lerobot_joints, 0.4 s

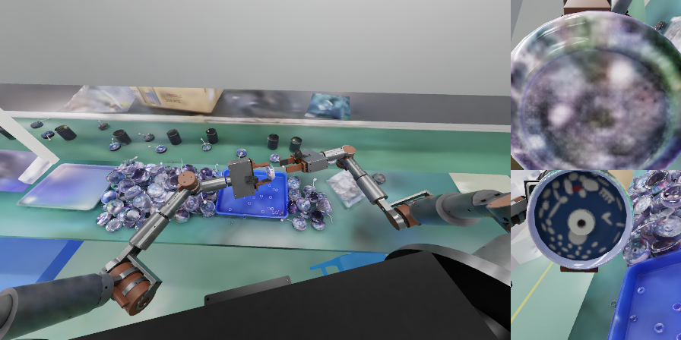R joints -78 64 94 -71 113 93 -63, 579 -232 209, -5 100 -6, 86 2 -50, 72. L joints -108 -107 117 -74 -79 44 140, 558 -146 211, 6 -100 1, -51 -4 -86, 63. Torso joints 564. Base. Head -11 52. Camera 154 -15 755, 61 -13 -78, -20 -98 0
{"right_j1.pos": -78.2, "right_j2.pos": 63.7, "right_j3.pos": 94.3, "right_j4.pos": -71.2, "right_j5.pos": 112.9, "right_j6.pos": 92.6, "right_j7.pos": -63.4, "right_grip.pos": 100, "left_j1.pos": -108.2, "left_j2.pos": -106.7, "left_j3.pos": 117.3, "left_j4.pos": -74.4, "left_j5.pos": -78.8, "left_j6.pos": 44.0, "left_j7.pos": 139.9, "left_grip.pos": 87, "t1.pos": 563.9, "forward.pos": 0.0, "left.pos": 0.0, "turn_left.pos": 0.0, "pan.pos": -11.5, "tilt.pos": 51.5}

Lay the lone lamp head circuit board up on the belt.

{"right_j1.pos": -78.7, "right_j2.pos": 66.1, "right_j3.pos": 94.2, "right_j4.pos": -71.4, "right_j5.pos": 114.2, "right_j6.pos": 92.7, "right_j7.pos": -64.0, "right_grip.pos": 100, "left_j1.pos": -108.2, "left_j2.pos": -106.7, "left_j3.pos": 117.3, "left_j4.pos": -74.4, "left_j5.pos": -78.8, "left_j6.pos": 44.0, "left_j7.pos": 139.9, "left_grip.pos": 31, "t1.pos": 563.9, "forward.pos": 0.0, "left.pos": 0.0, "turn_left.pos": 0.0, "pan.pos": -11.5, "tilt.pos": 51.5}
